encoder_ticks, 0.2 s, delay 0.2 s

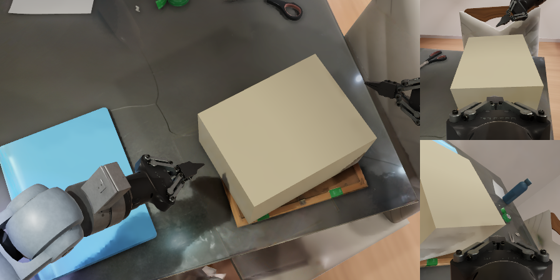R joints -19 47 4 74 7 21 -61, 640 -168 173, 43 81 -39, 72 -5 69, 0. L joints 151 8 -109 -123 -70 22 13, 461 129 175, 50 -65 -57, -82 -57 -8, 0. Camera 174 93 1028, 37 2 -93, 6 -100 0
1837,2584,2089,2891,2132,2290,1357,0,3767,2137,810,652,1249,2298,2200,0

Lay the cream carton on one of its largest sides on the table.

1860,2598,2075,2867,2117,2313,1342,0,3771,2154,812,662,1254,2291,2197,0
